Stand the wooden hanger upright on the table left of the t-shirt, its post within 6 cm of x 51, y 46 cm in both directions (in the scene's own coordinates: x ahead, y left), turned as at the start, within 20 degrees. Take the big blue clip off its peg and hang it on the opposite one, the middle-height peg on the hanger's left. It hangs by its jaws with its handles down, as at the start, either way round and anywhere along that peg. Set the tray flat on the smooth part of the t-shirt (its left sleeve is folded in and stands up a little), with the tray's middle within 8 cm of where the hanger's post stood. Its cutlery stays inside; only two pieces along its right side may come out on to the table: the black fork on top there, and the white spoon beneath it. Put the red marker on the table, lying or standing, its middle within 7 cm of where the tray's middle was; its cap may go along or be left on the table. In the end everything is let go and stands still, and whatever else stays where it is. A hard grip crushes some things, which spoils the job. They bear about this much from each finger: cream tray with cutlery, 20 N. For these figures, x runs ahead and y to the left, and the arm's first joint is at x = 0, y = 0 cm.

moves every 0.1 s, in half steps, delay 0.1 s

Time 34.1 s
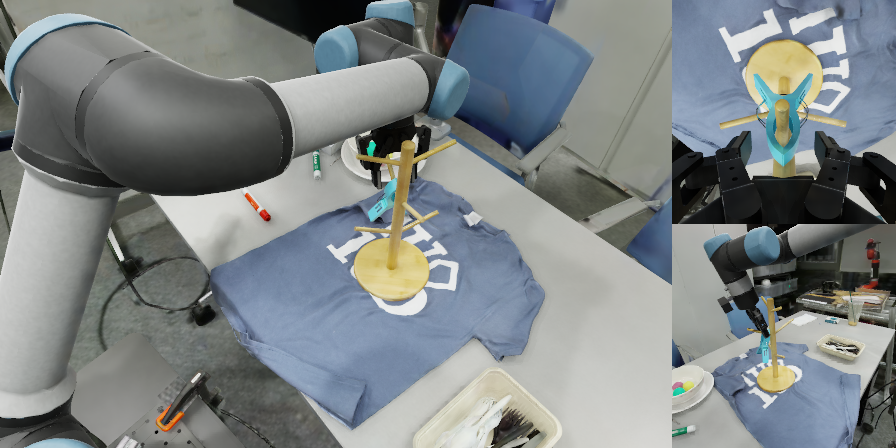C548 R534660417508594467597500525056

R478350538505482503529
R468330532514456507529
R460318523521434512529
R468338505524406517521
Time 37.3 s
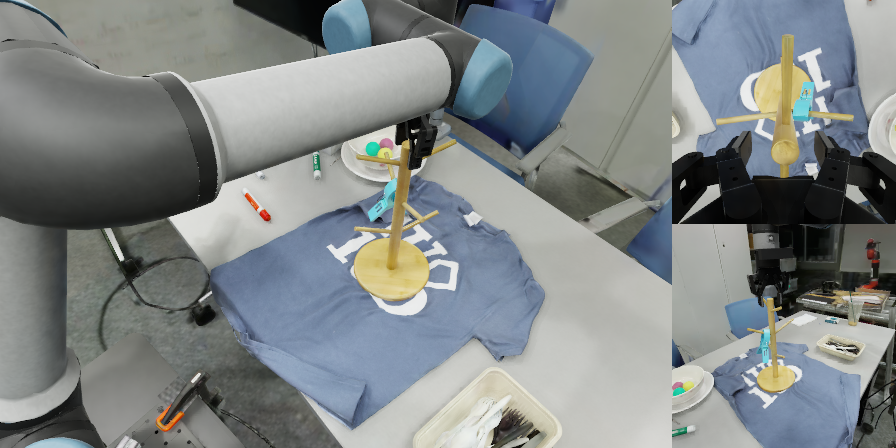C548 R536636408501600500476500597056

R501512504
R501506504500500500460
R500502502500500500460
R500498502500500500460
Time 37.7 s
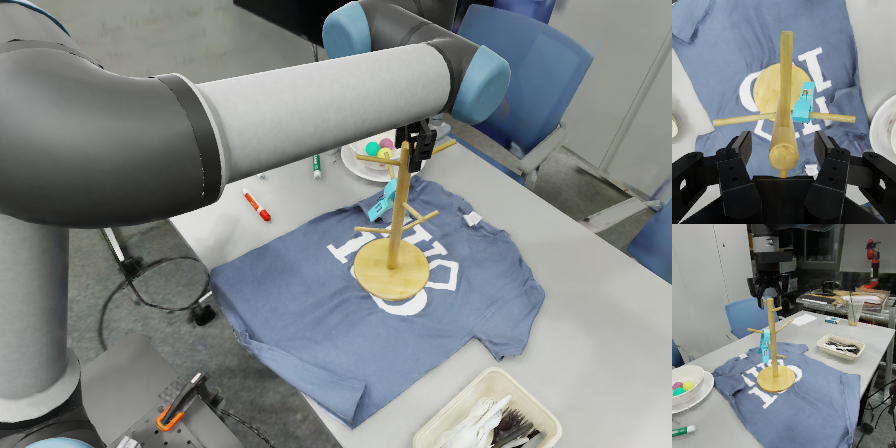C548 R537638409501600500475500597056

hold
R500496500500500500460
R500496500500500500467
R500494500500500500478
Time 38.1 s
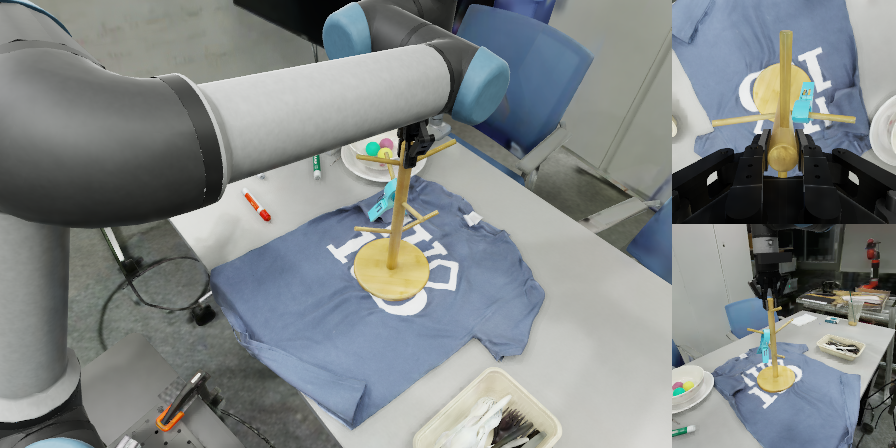C548 R537638409501600500475501597022

R500494500500500500478
R500496500500500500478
R500496500
hold
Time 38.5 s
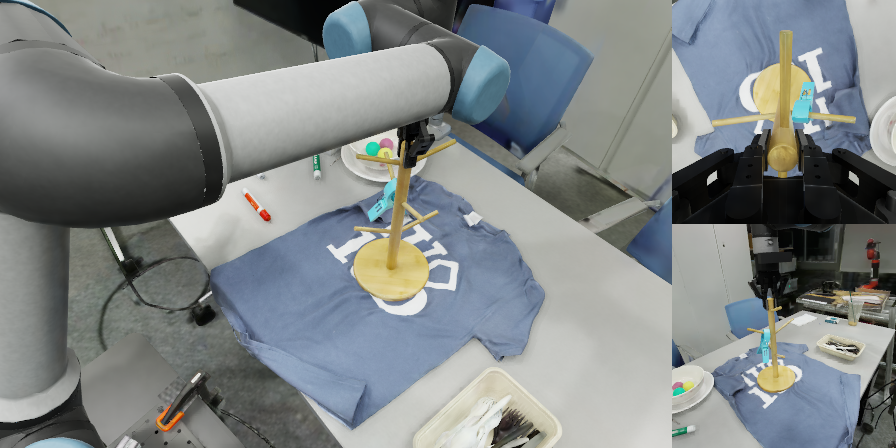C548 R536638409500600499475501597022

hold
R500486500
R500474500
R489450505
R477430509
R442434523
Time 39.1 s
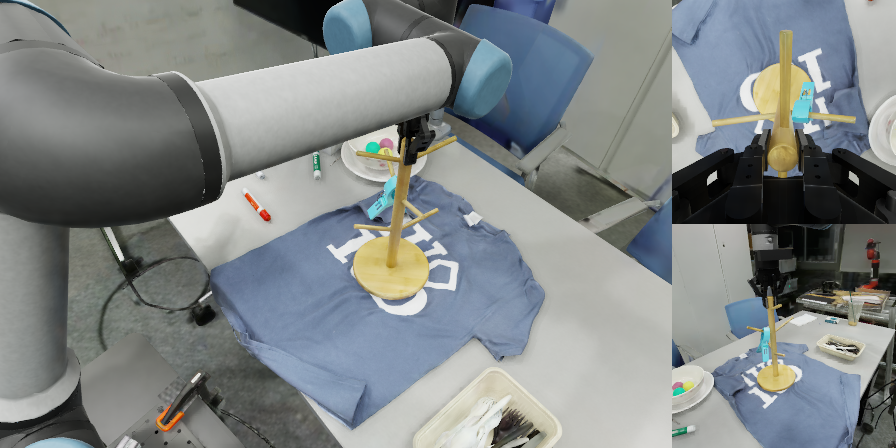C548 R536636409500600499475501597022

R408444537
R370462551
R342476562
R321486568
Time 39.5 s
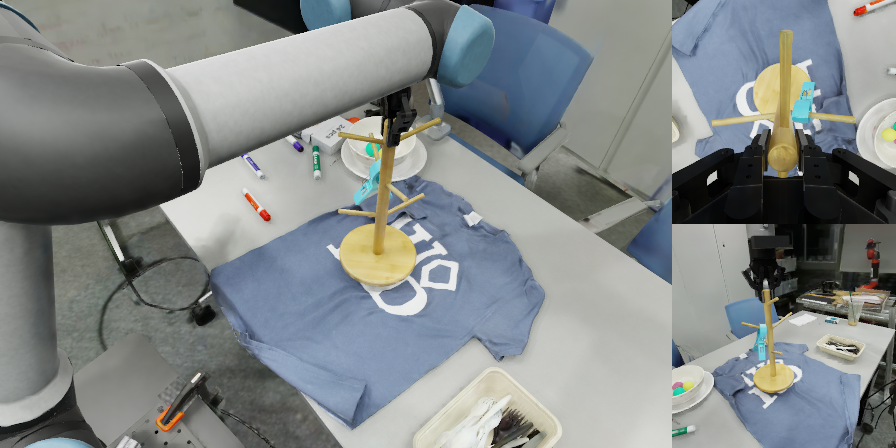C548 R527629413500600499475501597022

R309494573
R305496574
R303498574
R301498575
